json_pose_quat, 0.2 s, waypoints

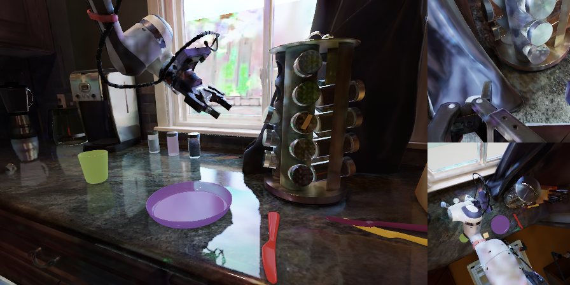R 579 -143 188, 7 -80 -59, -98 6 -20, 74. Camera -36 -393 252, 88 41 -23, 42 -91 -3
{"arm": {"position": [0.579, -0.143, 0.188], "rotation": [0.260, 0.578, -0.681, 0.367], "gripper": 0.074}}

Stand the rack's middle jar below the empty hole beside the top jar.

{"arm": {"position": [0.549, -0.170, 0.193], "rotation": [0.301, 0.622, -0.588, 0.420]}}
